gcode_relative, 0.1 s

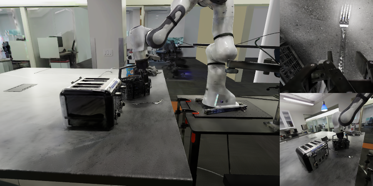R 447 59 117, -18 -4 -98, -17 99 -1, 42. Camera 454 1130 415, 3 -95 -31, -100 -3 0

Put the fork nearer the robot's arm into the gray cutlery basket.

G91 G1 X0.1 Y1.2 Z-6.2 A-0.2 B0.0 C-0.2 S42.3
